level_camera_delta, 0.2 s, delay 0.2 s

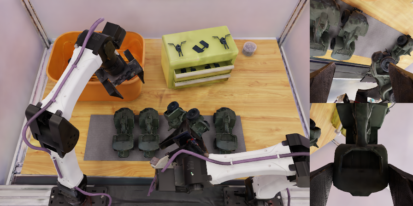R 105 752 343, -4 42 91, -57 -76 32, 78. L -92 730 500, 23 95 20, 81 -30 50, 84. Camera 969, -1 86 51, 100 1 0

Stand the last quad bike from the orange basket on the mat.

R506505505499517529484 L443502552515515527501
